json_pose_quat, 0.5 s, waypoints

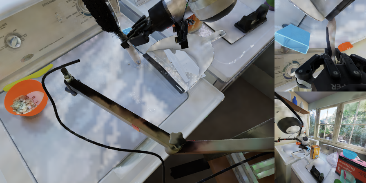R 485 -463 94, 79 -9 -61, 32 91 27, 23. Camera 566 -62 533, -13 -44 -89, -96 28 0
{"arm": {"position": [0.485, -0.463, 0.094], "rotation": [0.438, 0.208, 0.873, 0.051], "gripper": 0.023}}

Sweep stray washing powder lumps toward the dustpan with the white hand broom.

{"arm": {"position": [0.491, -0.469, 0.096], "rotation": [0.439, 0.221, 0.869, 0.056], "gripper": 0.000}}
